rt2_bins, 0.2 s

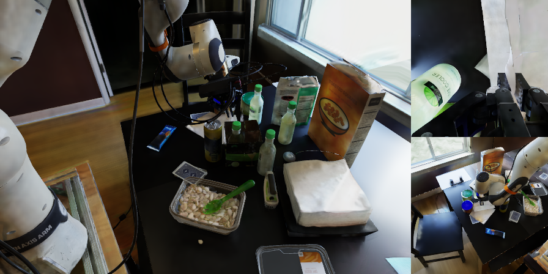R 636 235 66, 22 -17 -96, -78 55 -28, 9. Camera 157 -404 635, 38 66 -65, 85 -53 -4

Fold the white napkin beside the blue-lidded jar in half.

0 128 128 128 128 128 128 255
